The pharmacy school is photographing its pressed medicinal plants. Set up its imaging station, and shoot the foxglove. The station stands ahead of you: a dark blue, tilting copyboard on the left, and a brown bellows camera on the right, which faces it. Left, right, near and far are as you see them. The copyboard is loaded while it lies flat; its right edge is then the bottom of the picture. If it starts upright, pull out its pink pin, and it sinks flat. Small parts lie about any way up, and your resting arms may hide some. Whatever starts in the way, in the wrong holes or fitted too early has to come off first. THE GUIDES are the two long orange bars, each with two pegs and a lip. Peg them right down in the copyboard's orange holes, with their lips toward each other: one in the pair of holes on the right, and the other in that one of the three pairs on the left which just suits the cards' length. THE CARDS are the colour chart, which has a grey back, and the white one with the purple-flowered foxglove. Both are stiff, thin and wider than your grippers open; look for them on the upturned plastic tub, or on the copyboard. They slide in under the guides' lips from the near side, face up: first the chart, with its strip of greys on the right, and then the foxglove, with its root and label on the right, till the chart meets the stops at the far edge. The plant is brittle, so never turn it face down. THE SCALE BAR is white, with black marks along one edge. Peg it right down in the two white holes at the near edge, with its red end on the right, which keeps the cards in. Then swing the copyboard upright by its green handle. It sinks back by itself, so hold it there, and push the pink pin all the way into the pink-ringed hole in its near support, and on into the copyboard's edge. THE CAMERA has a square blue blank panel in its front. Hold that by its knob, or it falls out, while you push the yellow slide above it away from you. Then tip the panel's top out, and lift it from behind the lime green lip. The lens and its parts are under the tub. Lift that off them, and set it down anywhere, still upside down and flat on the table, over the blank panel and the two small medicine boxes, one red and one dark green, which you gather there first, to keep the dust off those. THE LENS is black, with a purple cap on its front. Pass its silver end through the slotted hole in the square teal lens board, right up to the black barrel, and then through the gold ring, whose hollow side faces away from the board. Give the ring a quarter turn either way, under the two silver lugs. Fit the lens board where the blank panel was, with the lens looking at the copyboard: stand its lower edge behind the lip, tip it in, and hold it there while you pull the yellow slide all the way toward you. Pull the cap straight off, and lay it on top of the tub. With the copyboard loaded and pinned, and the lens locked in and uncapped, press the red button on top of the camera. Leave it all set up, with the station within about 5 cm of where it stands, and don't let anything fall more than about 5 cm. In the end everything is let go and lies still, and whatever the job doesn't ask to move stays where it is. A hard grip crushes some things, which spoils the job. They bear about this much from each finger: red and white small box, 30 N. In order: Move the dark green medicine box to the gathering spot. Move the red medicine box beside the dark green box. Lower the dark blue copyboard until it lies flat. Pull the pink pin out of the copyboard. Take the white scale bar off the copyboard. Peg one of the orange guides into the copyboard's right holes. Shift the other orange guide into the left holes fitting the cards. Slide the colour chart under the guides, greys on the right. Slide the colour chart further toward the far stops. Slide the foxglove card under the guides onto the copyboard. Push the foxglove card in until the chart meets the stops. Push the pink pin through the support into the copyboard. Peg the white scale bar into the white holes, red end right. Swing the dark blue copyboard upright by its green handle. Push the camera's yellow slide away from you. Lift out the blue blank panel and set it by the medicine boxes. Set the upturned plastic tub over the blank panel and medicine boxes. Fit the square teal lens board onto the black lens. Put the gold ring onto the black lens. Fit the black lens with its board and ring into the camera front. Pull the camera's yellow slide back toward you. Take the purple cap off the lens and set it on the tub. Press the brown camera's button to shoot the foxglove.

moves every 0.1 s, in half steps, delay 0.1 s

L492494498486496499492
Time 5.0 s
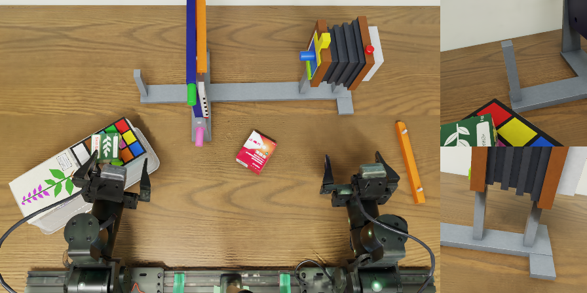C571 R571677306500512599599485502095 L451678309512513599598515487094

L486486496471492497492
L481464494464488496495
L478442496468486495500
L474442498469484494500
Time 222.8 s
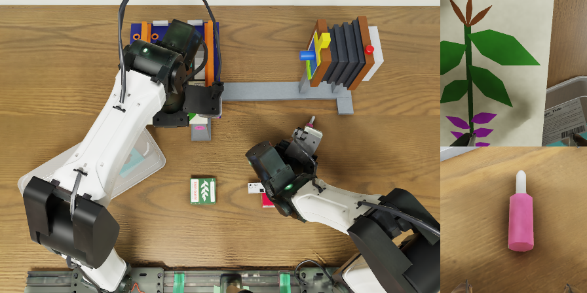C571 R552708322540558572588499452041 L478676331500599517501517401040

hold
hold
L500514500
L500526500
L499530498
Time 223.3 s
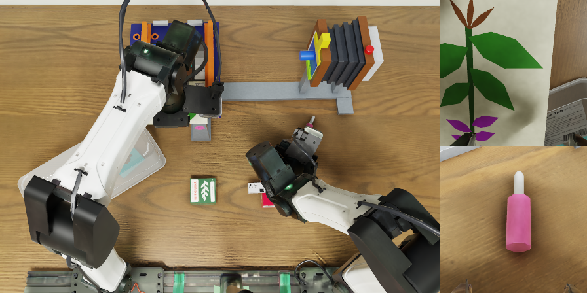C571 R552708322540557572588499452041 L478678331500599517501517401040

L498524496
L499514498
L499510498
L500510500
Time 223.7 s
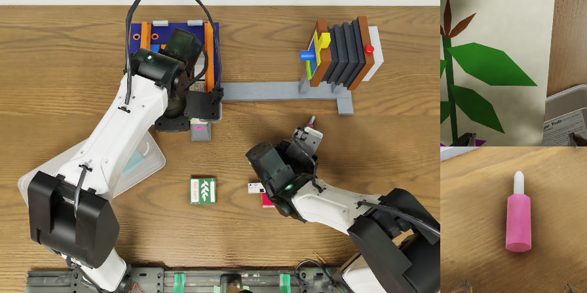C571 R552708322540557572588499452041 L478683331499599516501516401040

L499510498
L499510498
L500508500
hold
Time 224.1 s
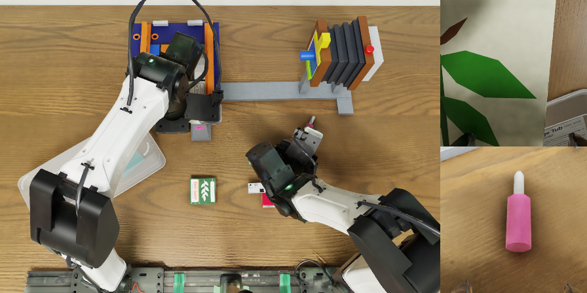C571 R552708322540557572588499452041 L478685331499599516501516401040

hold
hold
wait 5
L498502501500500500496
L499502503
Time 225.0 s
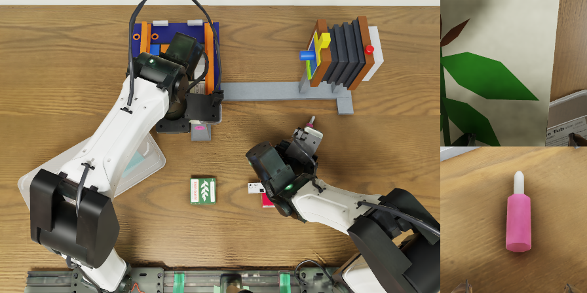C571 R552708322540557572588499452041 L478685331499599517501517401039

L498500505500500500490
L498500505499500498492
L498500505497500499488
L499500507497500499490
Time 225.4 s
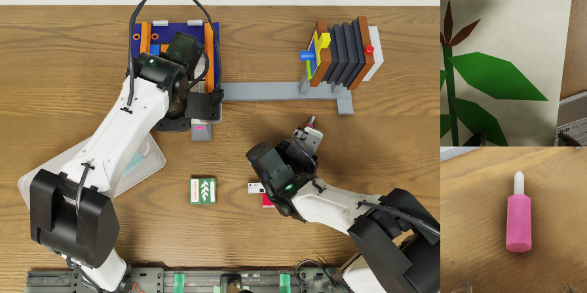C571 R552708322540557572588499452041 L478685332499598518501518402028

L499500512497500499487
L499500514497500499491
L497500515497500499495
L498502517
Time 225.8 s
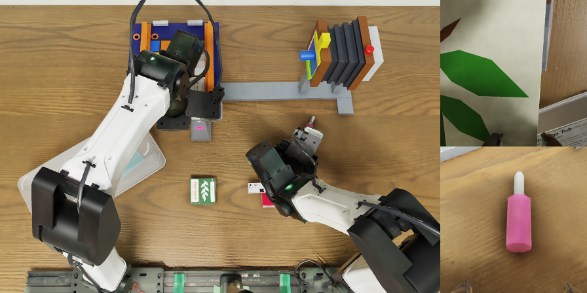C571 R552708322540557572588499452041 L479685333499598518500518402015

L499502519
L498502522
L497502524
L496502527
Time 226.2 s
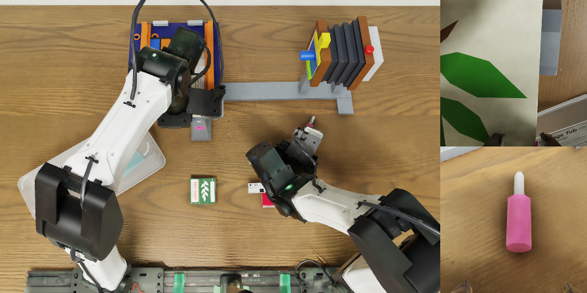C571 R552708322540557572588499452041 L479685334499598518500517402014

L496502531
L496502534
L495502537498498496505
L493502533498498496505
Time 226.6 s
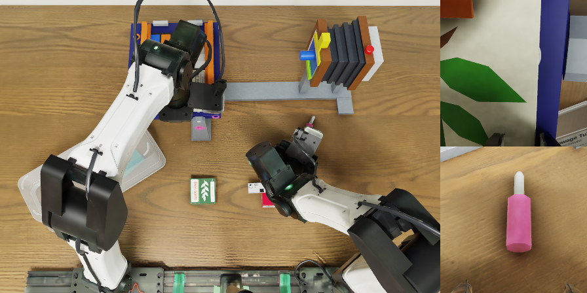C571 R552708322540557572588499452041 L480685338499598518499518402015

L491502525
L492504523
L493504524
L492502523
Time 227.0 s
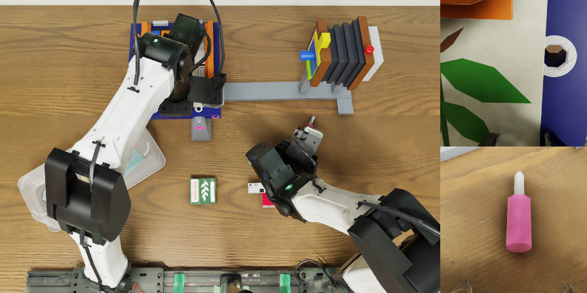C571 R552708322540557572588499452041 L480685341499598518500518402018

L492502523
L491504525
L492504523
L491504516
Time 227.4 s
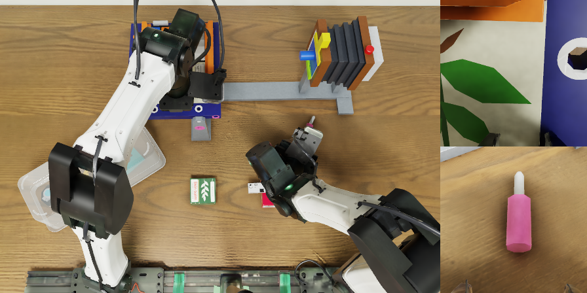C571 R552708322540557572588499452041 L480685343499598517499517402018

L491502516
L491502516
L491502516
L492504515
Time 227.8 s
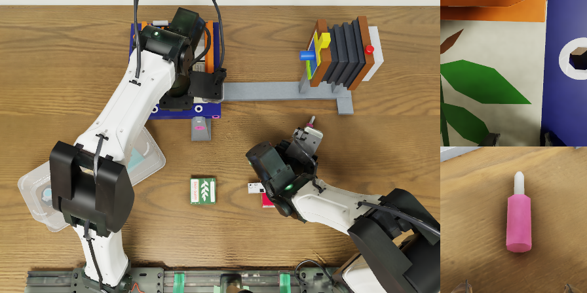C571 R552708322540557572588499452041 L480685343499599517499517401018

L492504515
L491502516
L491504514
L491502514
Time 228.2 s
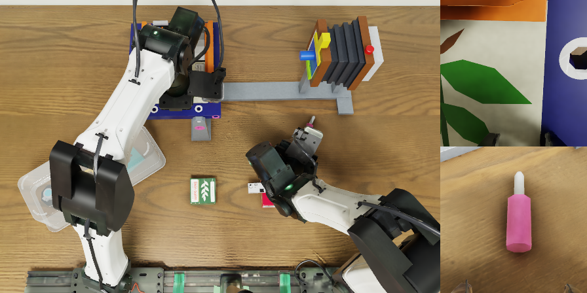C571 R552708322540557572588499452041 L480685343500599516500516401019

L491502514
L491502514
L491496514504498500500
L491488514506498499500
R514514522 L493478513506498499500
R525528543 L494472510506498499500
R533540537494500494500 L496468509506500499500
R532554526485496490500 L497460511508500498500
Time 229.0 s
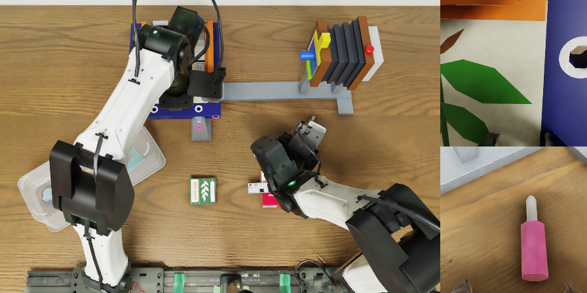C571 R553708328539554574586507450041 L480684343500599516500516401019

R525546525488496490500 L498454513510498497500
R522542520489496492500 L497458511508498498500
R515534515490496494500 L495458503504498500500
R510524510493496495500 L494458497502498499500
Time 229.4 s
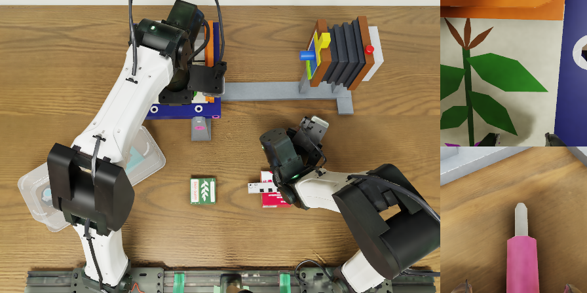C571 R557713332540555573587503450041 L480680344501598519500519402019

R507520510493498495500 L494460497500498500500
R509520509494498497500 L494466497
R509520509494498497500 L495468498
R508520507494500497500 L495470496
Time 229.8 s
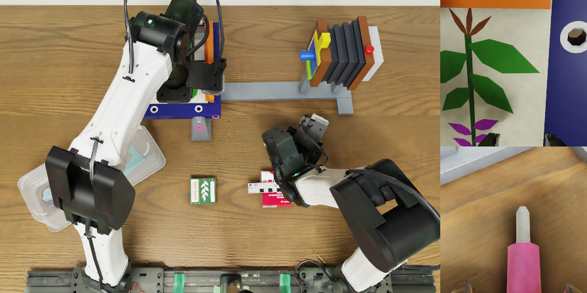C571 R558714333539555573587503451041 L480676343500599517500517401019

R507520505494500497500 L495468496500498500500
R507518505494500497500 L496468497
R507516505495500498500 L496474502
R506516503 L496482502
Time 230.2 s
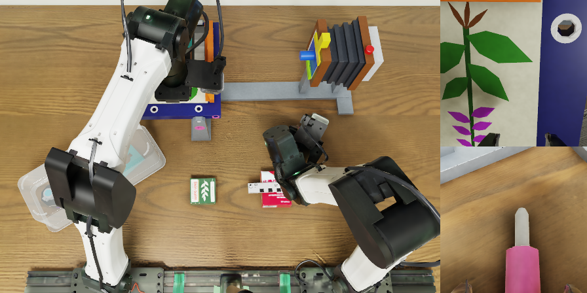C571 R558715334540556573587502451041 L480673342500599516499516401019

R505516504 L496486500
R505516502 L496486500
R505514502 L496486500
R505510502 L496486500
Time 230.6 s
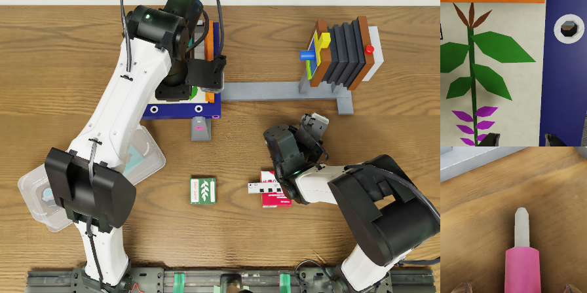C571 R558715334540557572587502451041 L480673342500599516499516401019

R501506502 L496488502
L496492500
L497494499
L497496499
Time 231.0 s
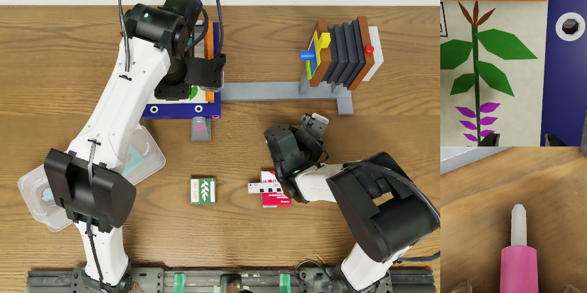C571 R559716334540557572587500451041 L479672343500599517500517401019

L499496498
L499496498
L499496498
L499496498
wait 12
R500500500500500500467
R500500500499500498467
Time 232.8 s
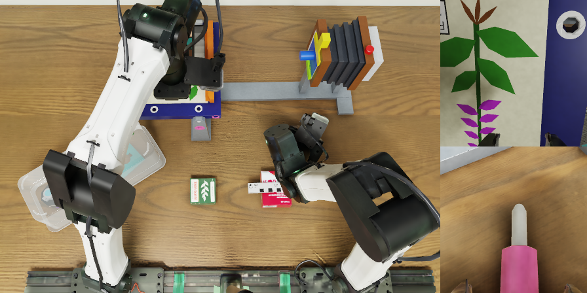C571 R559716334540557572587500451032 L479671343500598517500517402019

R500500500500500500484
R500500500500500500492
R502500499500500500492
R502500499500500500492
